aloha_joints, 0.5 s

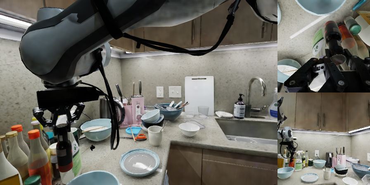R joints 48 33 -18 -79 0 129 33, 664 427 405, 33 3 -94, -6 100 2, 36. Camera 172 470 585, 79 -59 -16, -60 -80 -4
[0.844, 0.577, -0.309, -1.383, 0.008, 2.246, 0.574, 0.40]

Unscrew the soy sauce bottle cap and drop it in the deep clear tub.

[0.891, 0.493, -0.471, -1.596, -0.059, 2.227, 1.043, 0.00]
